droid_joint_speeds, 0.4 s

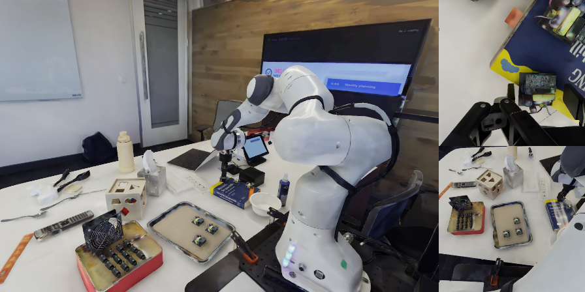R joints -40 66 13 -79 -18 143 -63, 611 -336 58, 0 0 -100, -67 74 1, 57. Camera -131 487 664, 65 -68 -35, -70 -71 6

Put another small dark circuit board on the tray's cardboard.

[0.00, 0.00, 0.00, 0.00, 0.00, 0.00, 0.00, 0.35]
